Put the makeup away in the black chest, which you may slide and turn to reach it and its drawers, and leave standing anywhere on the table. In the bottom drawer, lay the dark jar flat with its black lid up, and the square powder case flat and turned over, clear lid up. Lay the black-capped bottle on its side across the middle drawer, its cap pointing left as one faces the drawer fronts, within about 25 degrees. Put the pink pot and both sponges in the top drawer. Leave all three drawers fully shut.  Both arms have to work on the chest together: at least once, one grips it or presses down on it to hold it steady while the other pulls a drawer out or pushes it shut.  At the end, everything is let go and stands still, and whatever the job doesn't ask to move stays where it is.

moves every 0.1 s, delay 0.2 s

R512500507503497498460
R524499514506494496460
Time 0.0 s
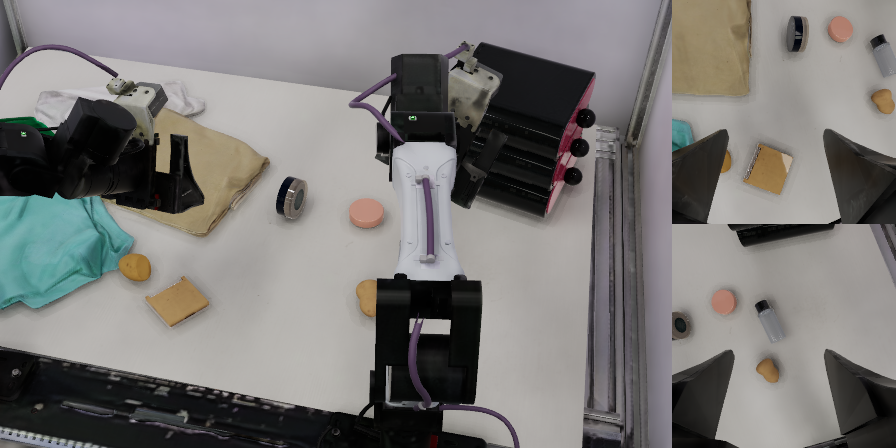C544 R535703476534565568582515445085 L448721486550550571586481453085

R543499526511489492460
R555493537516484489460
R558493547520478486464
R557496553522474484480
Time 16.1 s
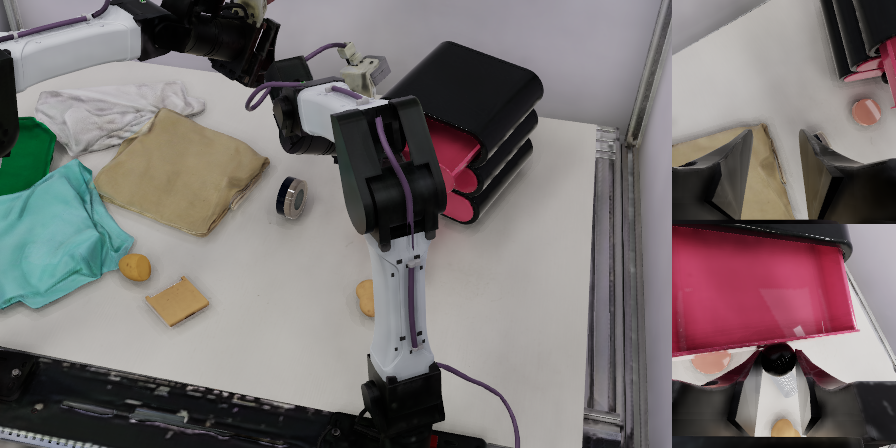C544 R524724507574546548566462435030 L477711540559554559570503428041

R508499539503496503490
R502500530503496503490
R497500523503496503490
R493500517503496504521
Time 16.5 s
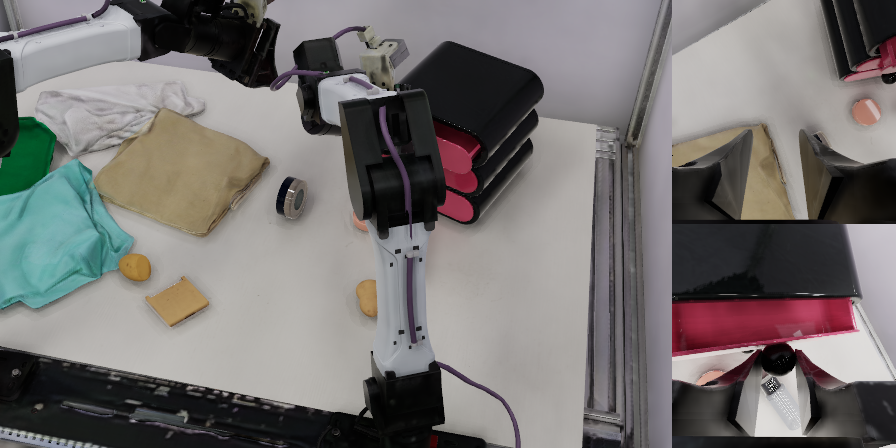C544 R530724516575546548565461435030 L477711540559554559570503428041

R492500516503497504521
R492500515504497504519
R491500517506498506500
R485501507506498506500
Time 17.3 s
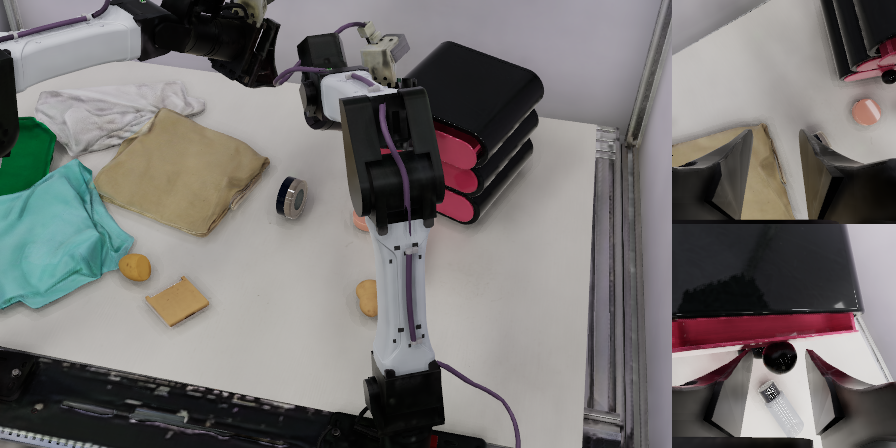C544 R530723518575545549566459437050 L477711540559554559570503428041

R513477458518478528500 L529522484500509500538
R517475470520476530500 L545534476500514500528
R514480480519475527500 L558542472501517500500
R495493496512477519500 L564551473501519500500
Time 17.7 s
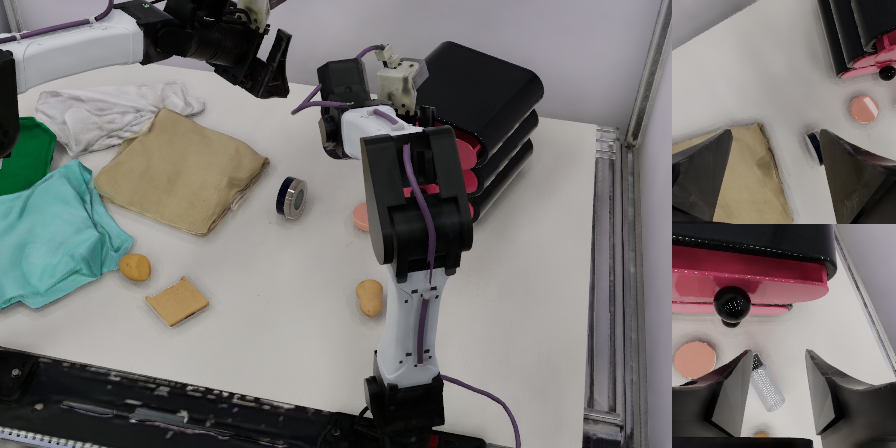C544 R535721501562552559577475441050 L479713537561555557567502426078

R482506504506480513500 L563559475500519501500
R477508510502484508500 L561558476500519501500
R480509508502488506500 L561551476502519499500
R484508506502492505500 L561541479503519497500
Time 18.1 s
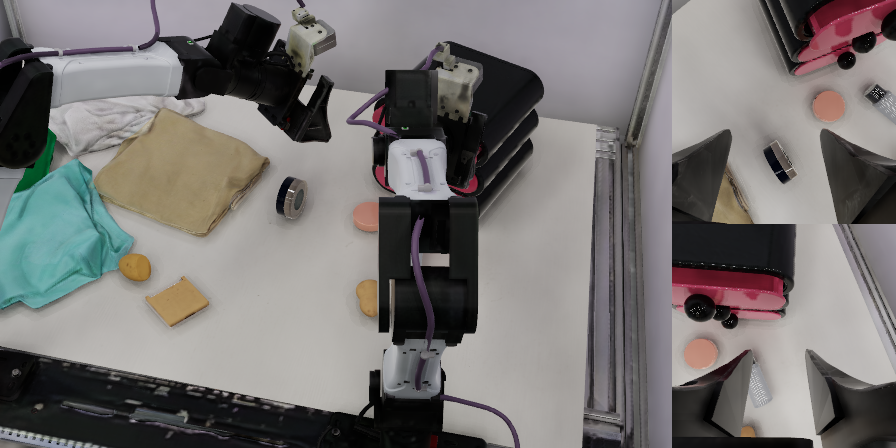C544 R542716496546552572586495449050 L497727526570557544553501415079

R486507505502493504500 L562534480504518495500
R489506503502495504500 L547531488504513494500
R492502503502497503500 L532534496504509495500
R495499502502498502500 L516525502503505496500
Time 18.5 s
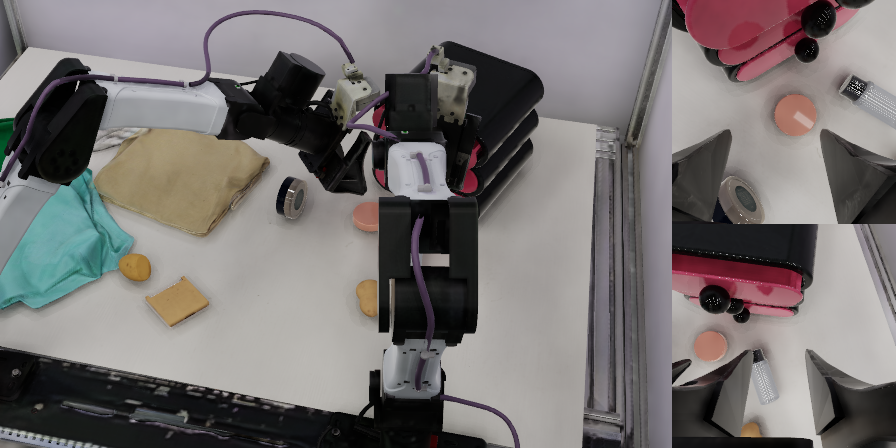C544 R539718497540554574589497454050 L512744517575558531537500407079

R497497501 L510515506503503497500
R499498500 L505511506502501498500
L503510506
L502512505
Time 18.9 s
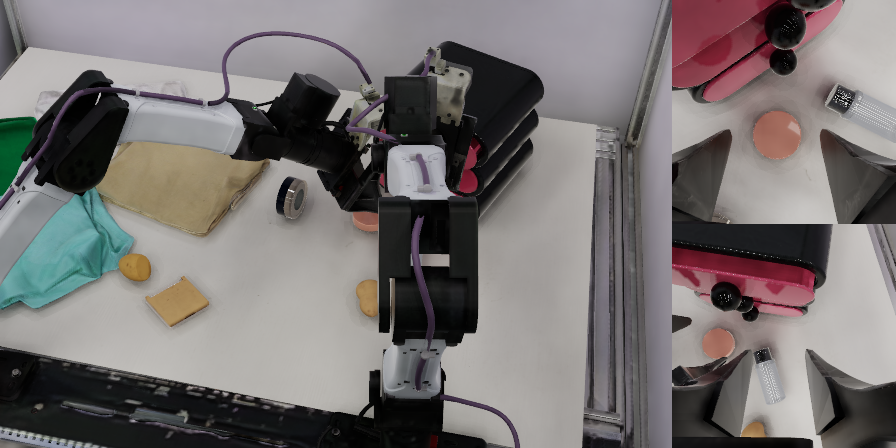C544 R537718498537553576590500457050 L517748515579555527532501405079

R501499499 L501513505
R501499499 L500513504
R501499499 L499512504
R501499499 L499506503
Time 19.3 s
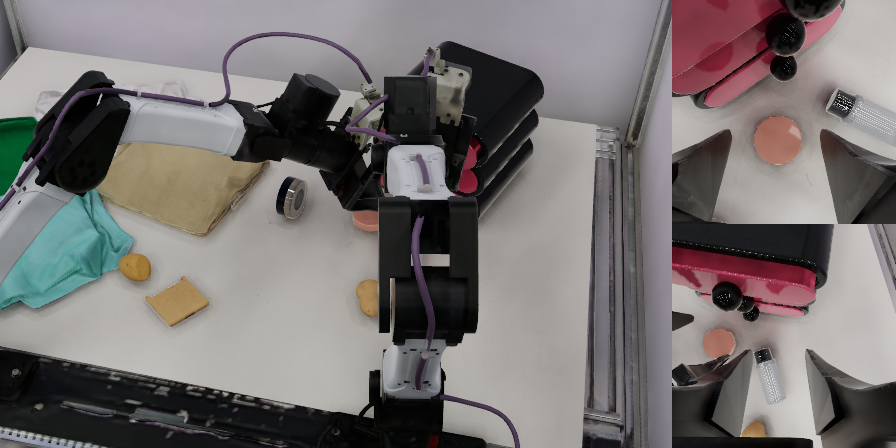C544 R537718498536553576590500457050 L518749515580554527531502405079

R501499499 L499500503
R501499499 L500496502
L501496501
L501497500
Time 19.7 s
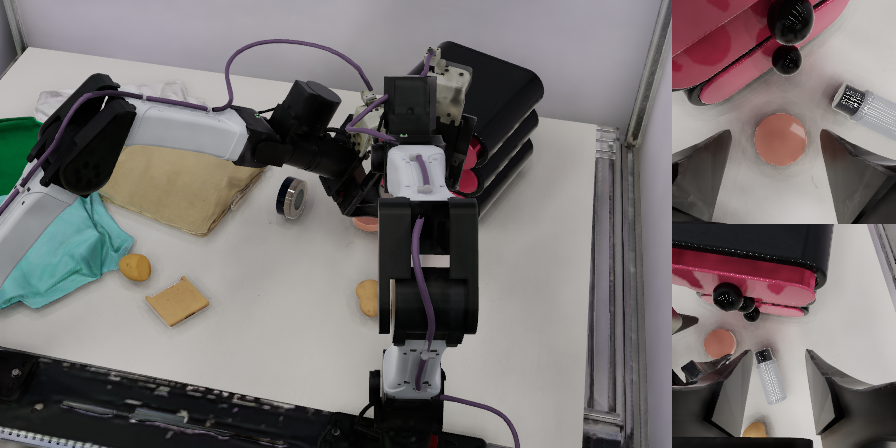C544 R537718498536553577590500457050 L518752516579555527531502405079

L501497500
L501497500
L501497500
L501497499
L501497500
L501497500
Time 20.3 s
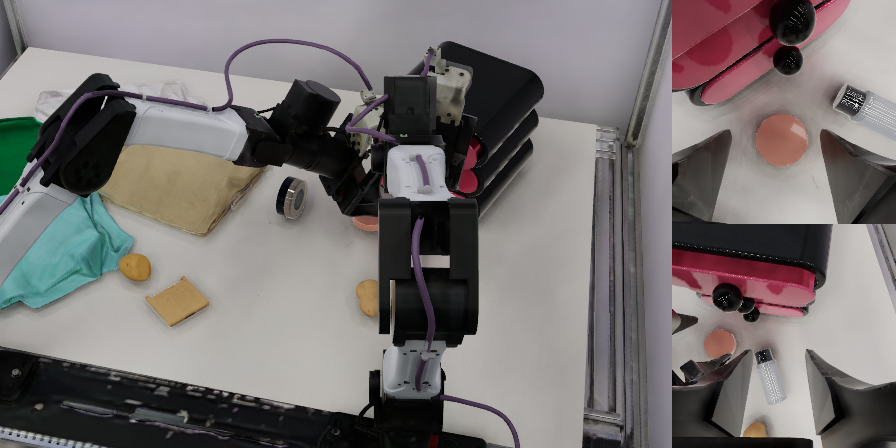C544 R537718498537553576590500456050 L518752516579555527531502405079

L502508498
L504519496
L504527496
L503535496
L500537494
L499532494
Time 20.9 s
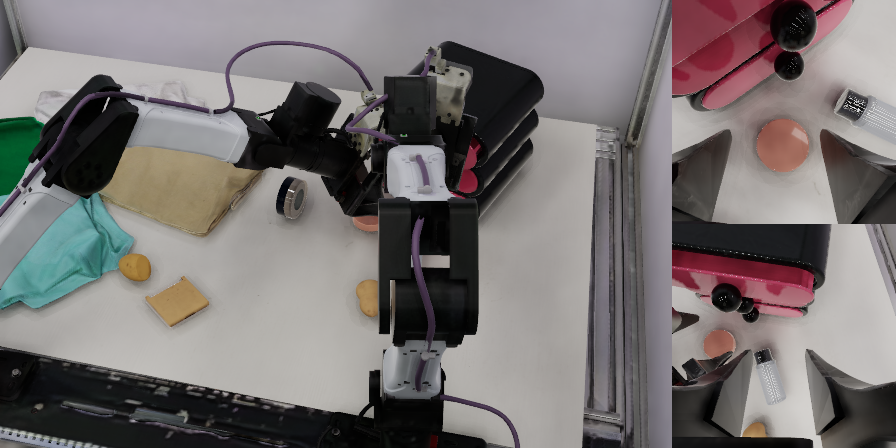C544 R537718498537553576590500456050 L519753517580553528531502405079

L500521494
L501512495
L501509495500500500462
L500509494500500501462
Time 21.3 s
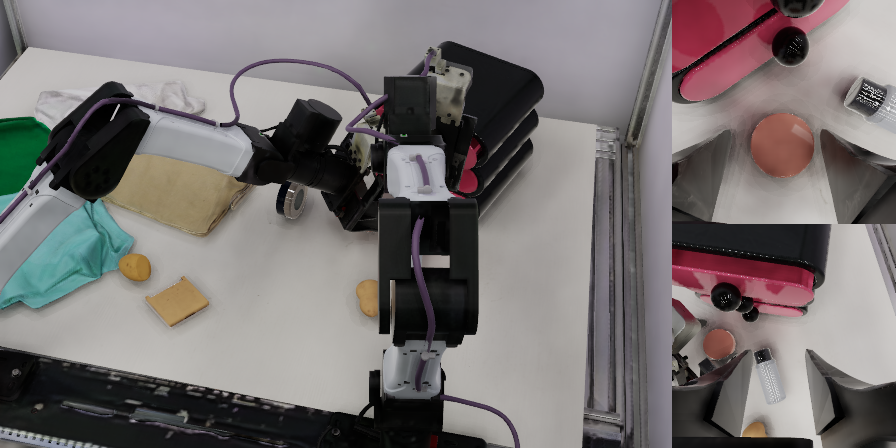C544 R537718498537553576590500456050 L519760517580554527531502405079

L499511494499500502472
L498511495499500502487
L497511497499500502487
L497511496499500502487
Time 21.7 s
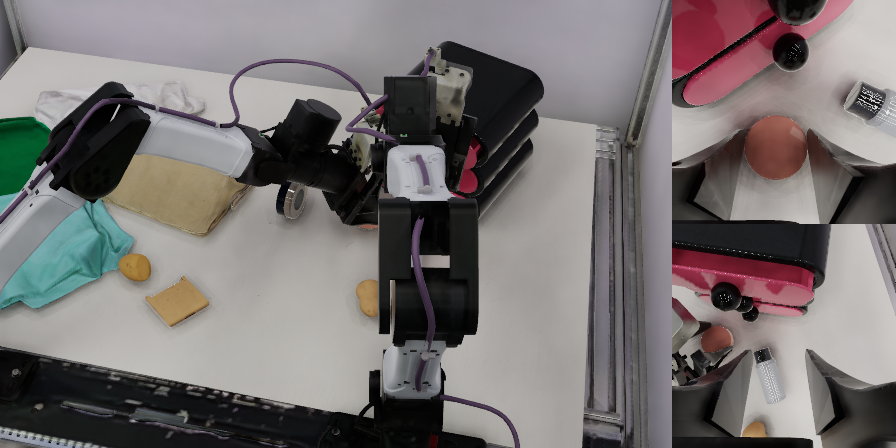C544 R537718497537553576590500456050 L519759517580552528531502405055

L493500495498500503490
L489490493498500504490
L482473494498498504490
L476456494498497504490
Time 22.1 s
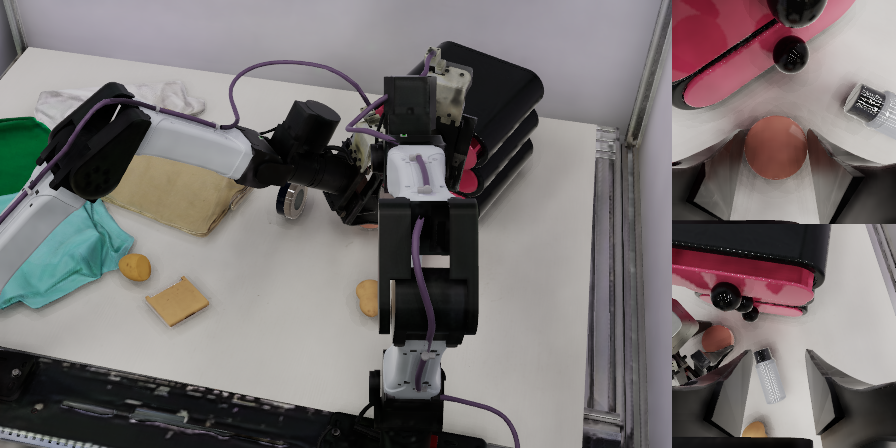C544 R537718497537553576590500456050 L520759517581551528531503405055

L469436505498492503490
L468416518500488500490
L468400527502485497490
L465393536503482495490
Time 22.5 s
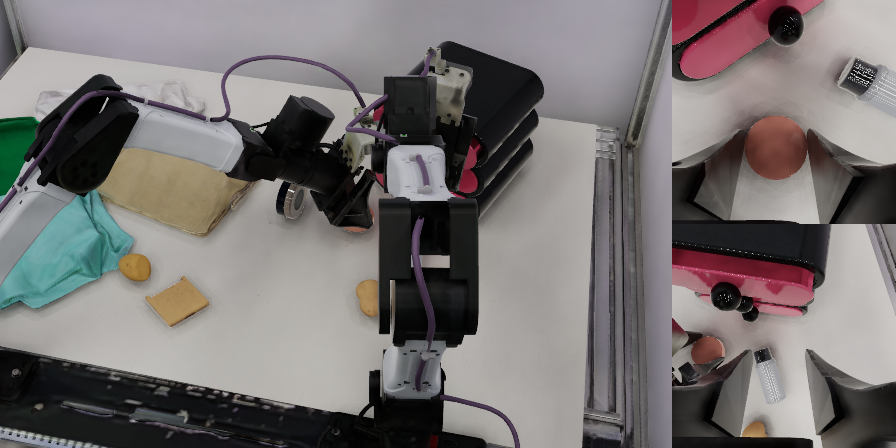C544 R537718497537553576590500456050 L513757514577558527533501405055

R489500514501505499500 L463391542504480494490
R478500527501510499500 L463390543504480494490
R469500540502514499500 L465397536504481494490
R470498546504518498500 L466404530504483495490
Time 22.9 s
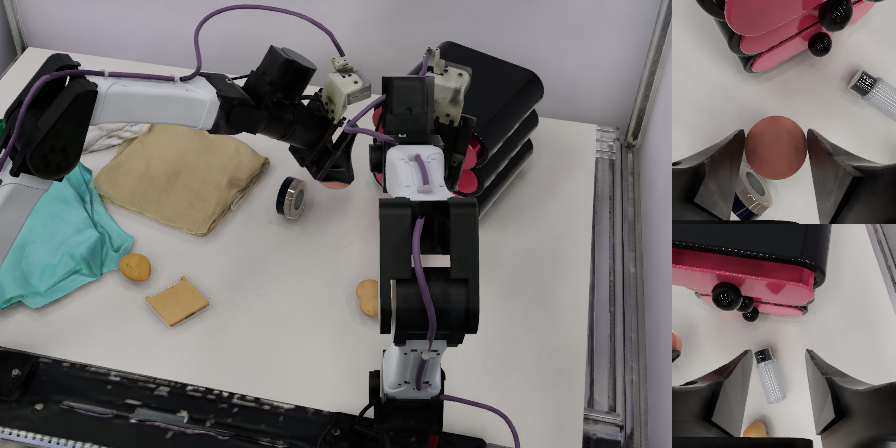C544 R535718499538553576590499456050 L505738521571559537545502411055

R487496530504517499500 L473425519503488496490
R500495514504514499500 L480443511503492496490
R510494502503510499500 L486455506503495496490
R511494500502507499500 L489459505503496495490
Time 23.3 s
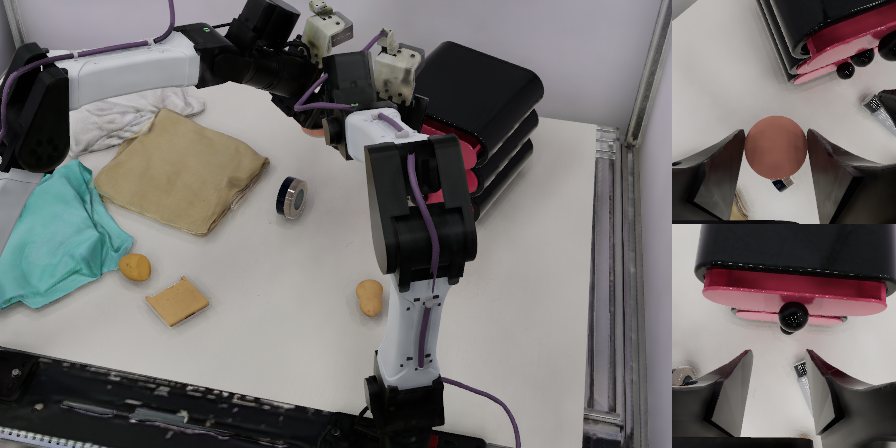C544 R523719511544552573586499449050 L499722529566559547556503417055

R508495501501505499500 L491457506504496494490
R507495501501504499500 L493455507505496493490
R505496502501503499500 L494455507506497492490
R504498502 L496460507506498493490
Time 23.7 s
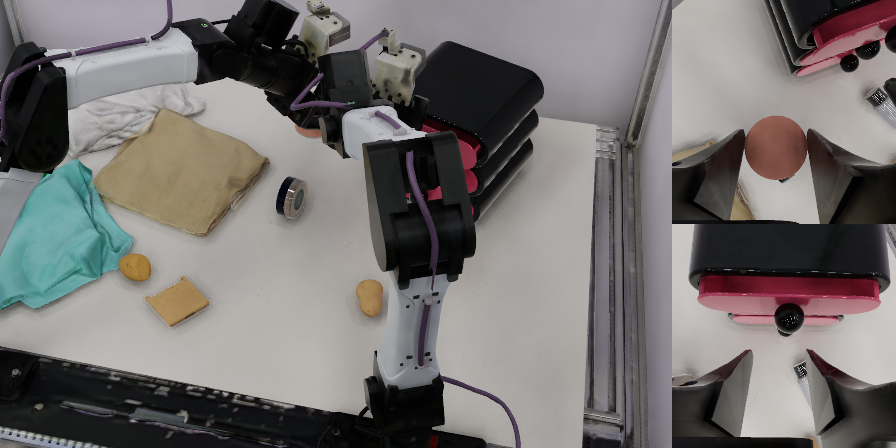C544 R524719511548551571583499444050 L497722529564561546557502418055

R503501501 L498473505504499495490
R501502501 L502491503
R500503500 L504509501
R499503500 L503517499498500502490
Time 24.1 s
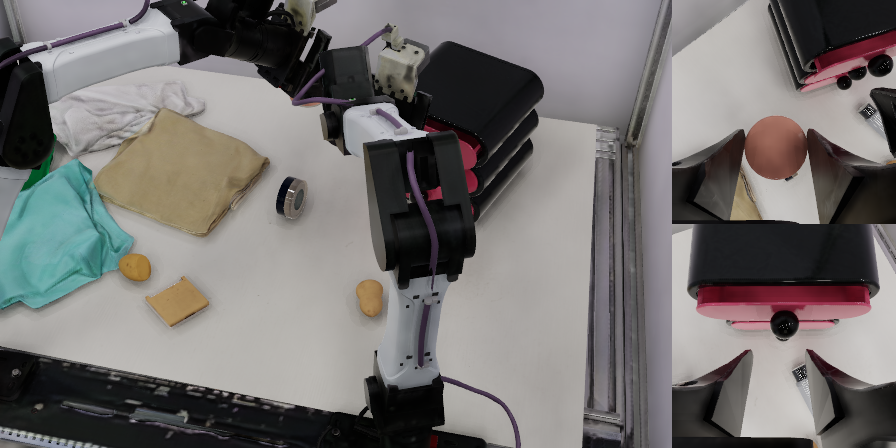C544 R526717511551549571582499442050 L495708531567553552560503420055

R499502500 L503517499498500502490
L503517499498500502490
L503516499498501503490
L502516499498501503490
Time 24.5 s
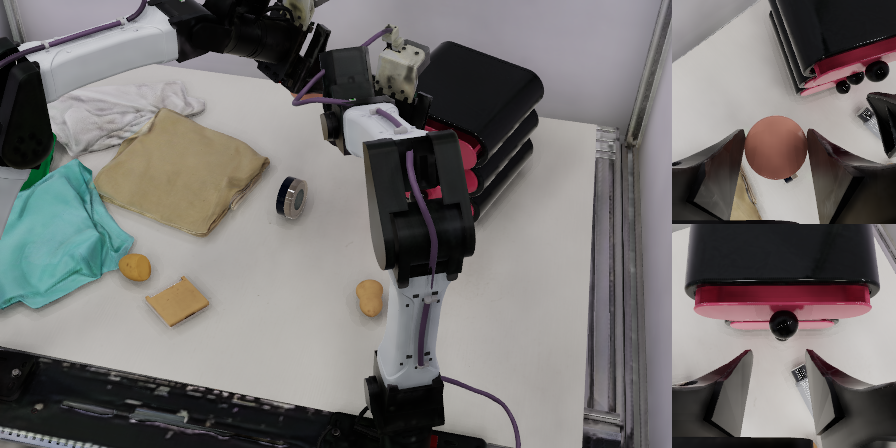C544 R526718511551550570581499442050 L495707531567552552560502420055

L502515499498501503490
L502512499
L501507498
L500503498
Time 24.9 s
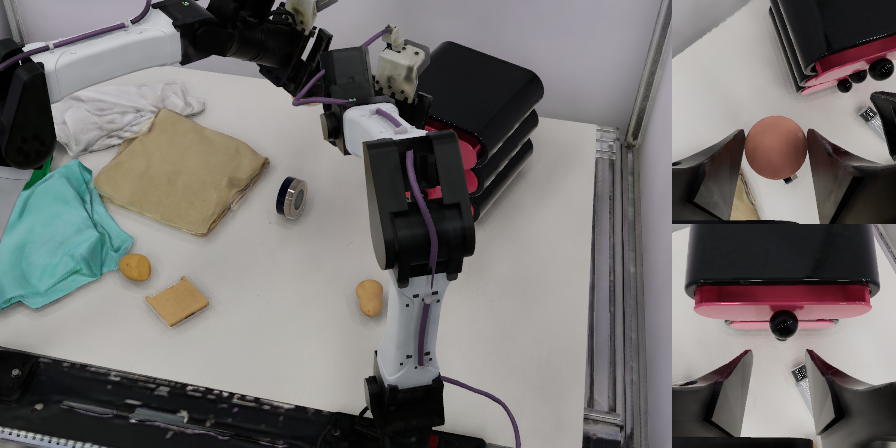C544 R526718511551550570581499442050 L496709532567554552560502420055

L500500498
L500500498
L500500498
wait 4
R503503504
R506506508
R512511514
R517513520
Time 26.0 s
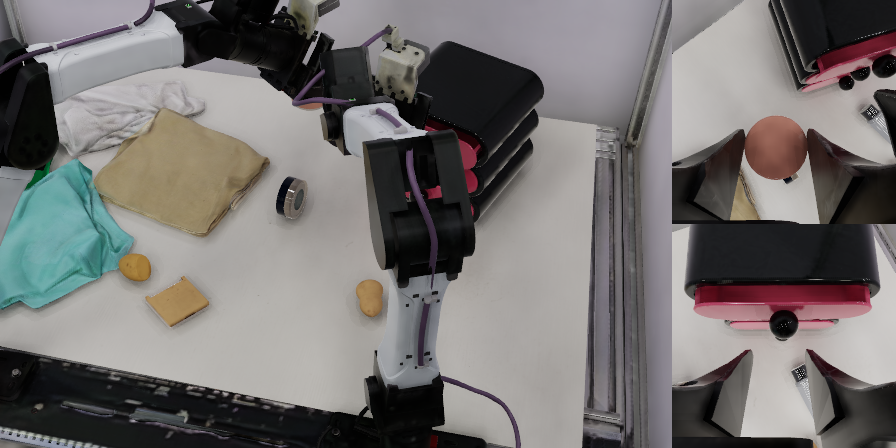C544 R526718511551550570581499442050 L496711532566555551560502420055

R516511521
R513508520502497501500
R505501515503496501500
R500495511504496501500
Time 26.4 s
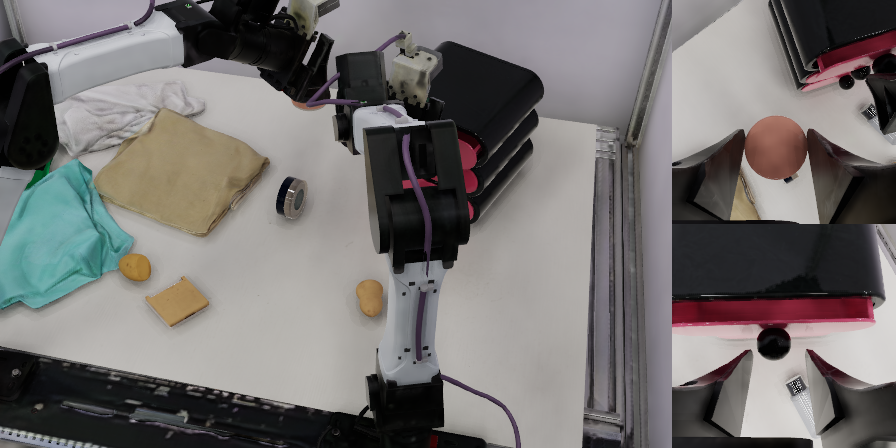C544 R531724515553552568580497440050 L496711532566555551560502420055

R498493508503497501500
R498494506503498501500
R499495505
R499495505
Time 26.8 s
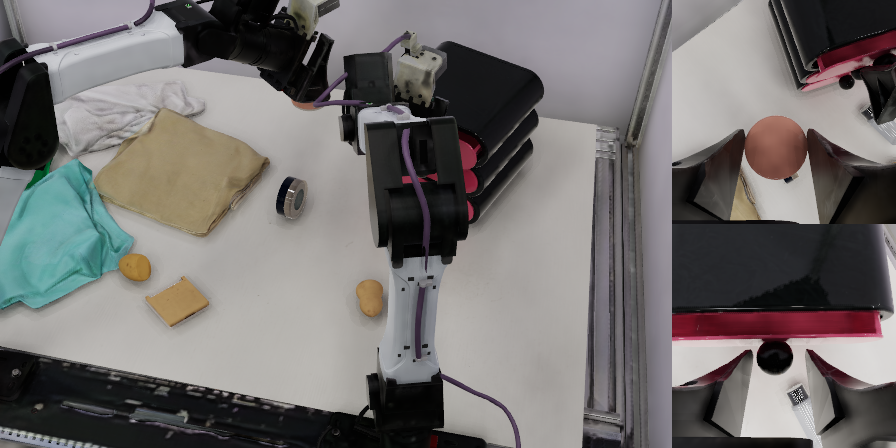C544 R532725517551551569581498441050 L496711532566555551560502420055

R499495504502498500465
R500496503501499500465
R500497502501499500474
R500497501501500500486
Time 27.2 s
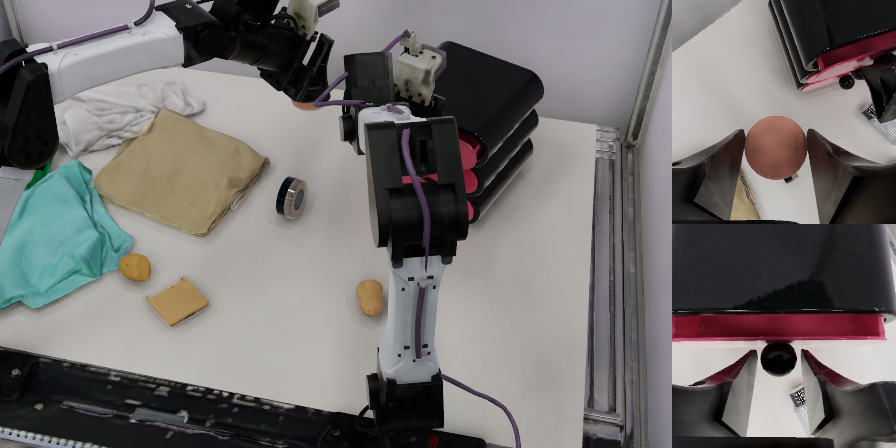C544 R532724518550551570582499442036 L496711532566555551560503420055

R500497501501500500486
R500497501501500500486
R496497503
R492497504
R482497497
R474497491
R465498476
R460498463
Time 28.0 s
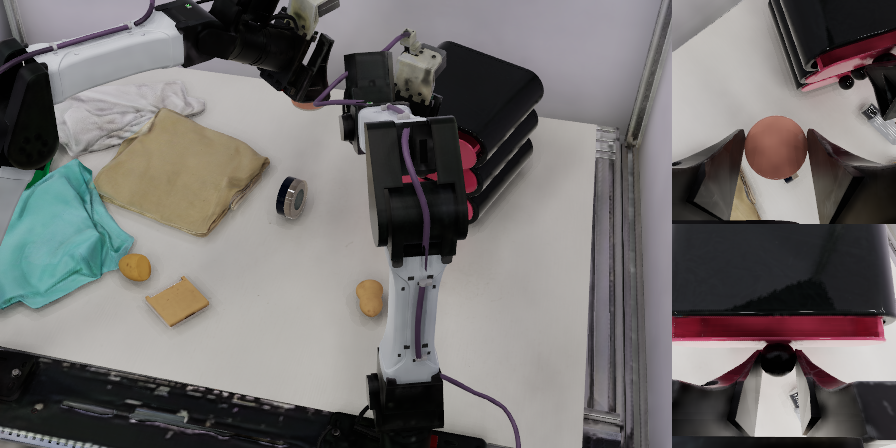C544 R532724518551550570581499442030 L496711532566555551560503420055

R459498452
R463498446
R469498449
R475497452501503500490
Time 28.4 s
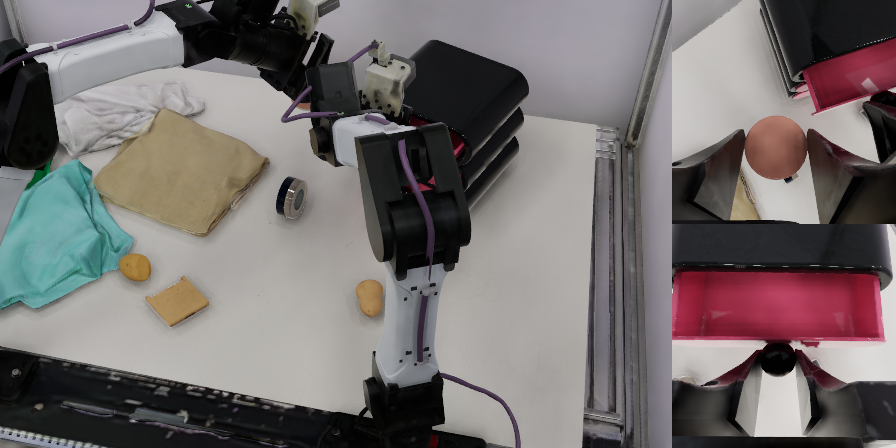C544 R520724510549550571583499444030 L496711532566555551560503420055

R480497456501504500490
R484497459501504499490
R489497466501504499490
R493498471502504499490
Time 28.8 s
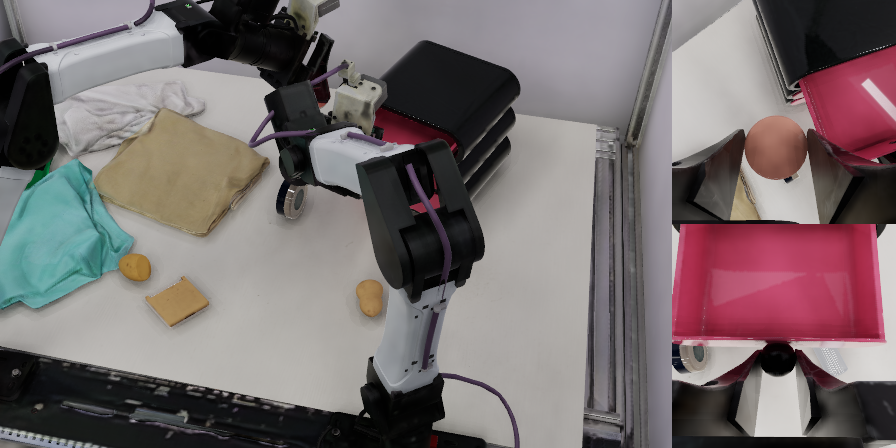C544 R510724498548551571584499445030 L496711532566555551560503420055

R498498479502504499490
R502497484502504498490
R505497488502504498490
R506497490502504498490
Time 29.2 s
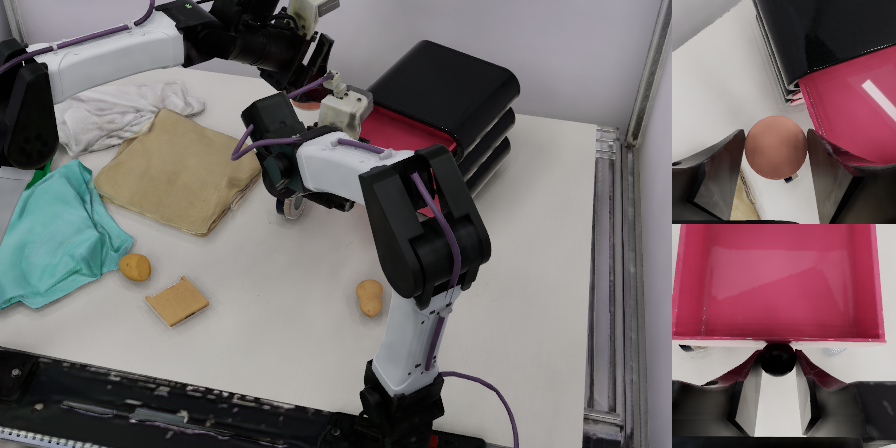C544 R506724493548552571583499445030 L496711532566555551560503420055

R507496491502503498521
R507496491502503498521
R508496492502503498519
R507501492500503497500
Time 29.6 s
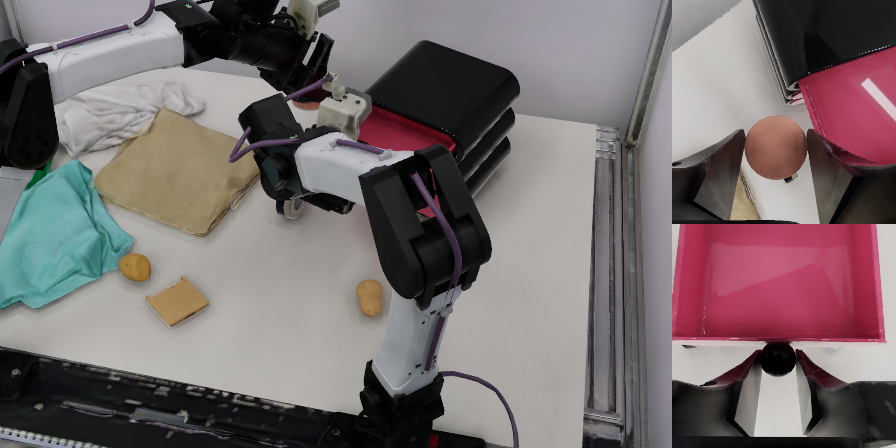C544 R505723492547552571583500445040 L496711532566555551560503420055

R501508487497502496500
R494510482496501496500
R484512479498495499516 L512499493502500498490
R479514478500491502516 L524500487503500496490
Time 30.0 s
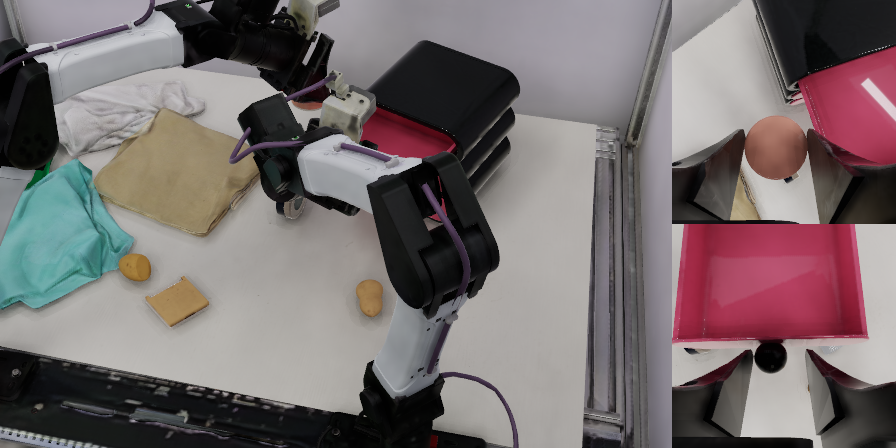C544 R506721490550548572582502442050 L496711532566555551560503420055

R495523482503483502512 L544500478505499493490
R509526490507477502500 L561499471507499490490
R522536493506480503500 L572501470508498488490
R523539497505484503500 L575503473508497487490
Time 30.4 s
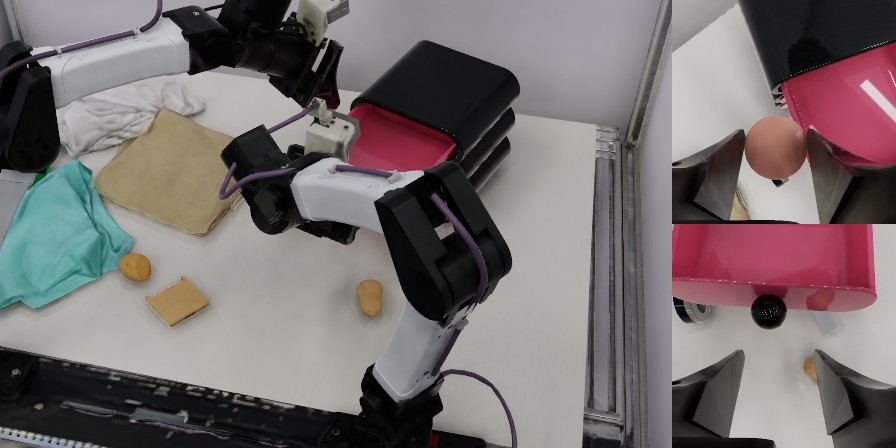C544 R503727481544548576587500450066 L502711526568552551558504419055

R512539499500490502500 L564498483508495487490
R505541496495493499500 L552491491507494487490
R496524501496494500500 L531486502505493489490
R493512505498495501500 L515483511504493490490
